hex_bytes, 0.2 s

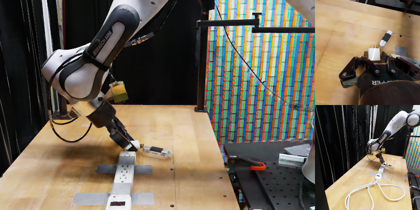R -76 449 893, 60 79 13, 21 0 -98, 60. Camera 468, 0 34 94, 100 0 0

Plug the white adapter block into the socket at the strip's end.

8138047FC800800800C46
